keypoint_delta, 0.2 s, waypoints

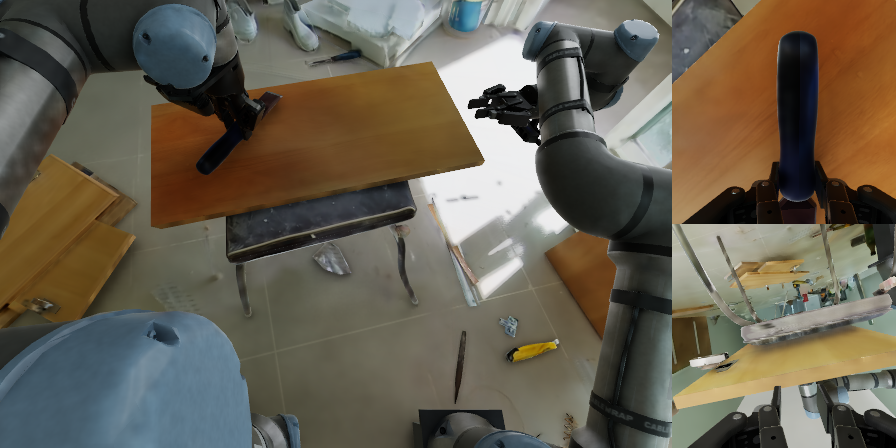R 321 558 571, -98 0 -17, 17 -22 -96, 36. L -180 507 456, 0 100 0, -89 0 45, 34. Camera 1027, 1 89 45, 100 -1 0

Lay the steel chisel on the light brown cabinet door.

R500500500499501504501499496 L499513500531501486471501516
